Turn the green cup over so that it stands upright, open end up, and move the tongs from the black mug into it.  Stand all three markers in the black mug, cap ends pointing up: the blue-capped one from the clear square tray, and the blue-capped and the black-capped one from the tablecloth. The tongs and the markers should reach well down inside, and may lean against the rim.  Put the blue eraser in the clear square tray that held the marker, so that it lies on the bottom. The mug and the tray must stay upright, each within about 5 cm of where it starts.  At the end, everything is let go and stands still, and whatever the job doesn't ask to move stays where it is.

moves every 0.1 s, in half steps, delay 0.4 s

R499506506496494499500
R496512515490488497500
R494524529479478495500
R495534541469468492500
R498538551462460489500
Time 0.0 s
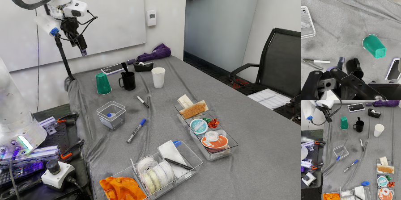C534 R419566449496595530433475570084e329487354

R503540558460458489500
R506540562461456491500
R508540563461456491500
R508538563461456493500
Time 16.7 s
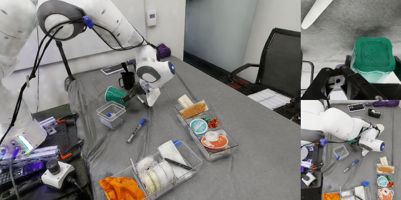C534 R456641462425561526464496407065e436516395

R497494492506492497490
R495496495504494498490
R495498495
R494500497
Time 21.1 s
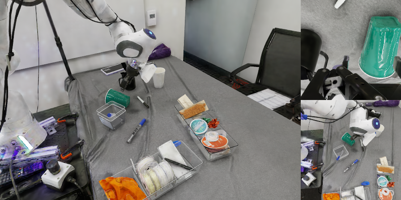C534 R458625469460590520463504407068e413490396

R447472493479516444494
R447480497481518444500
R449492498483518444493
R452500500485518445500
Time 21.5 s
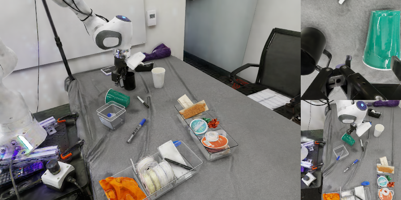C534 R451620472486598512460505409062e397481400

R456510502485518447494
R462518505487520449500
R467524506489520449494
R472530506490520453500
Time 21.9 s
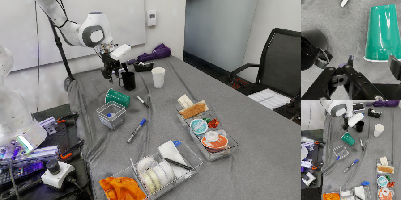C534 R444619475514599501458507410055e387477403

R483526506491516465500
R491524509494514471500
R499522508494514472500
R501520506495512474500
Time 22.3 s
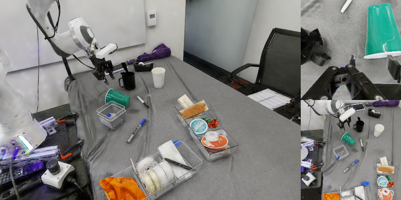C534 R437622477539592492456511411048e386478407

R499520504495512478500
R498518502496510482500
R500516500496510482500
R500516500497510480500
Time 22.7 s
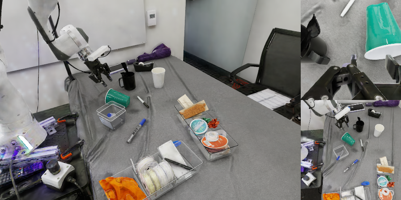C534 R435626479552584487455515412048e388481412

R498516500498510482500
R500512498498508486500
R501508496499506492500
R505502493501506494500
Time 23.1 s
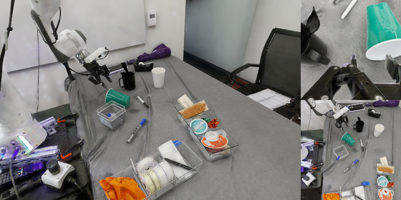C534 R434628480559579484454516413048e390483417

R509500493501506496500
R507498491501506496500
R505498491501506496500
R503498492
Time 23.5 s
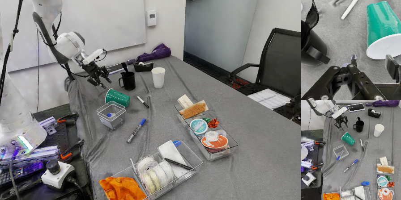C534 R433629481560578482454516413048e391485419

R501498494
R499498496
hold
hold
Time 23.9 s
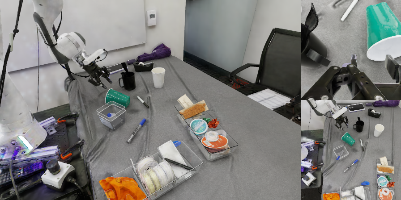C534 R434629480561577482452518414048e391485419

hold
hold
R505508495
R509518493500502500500
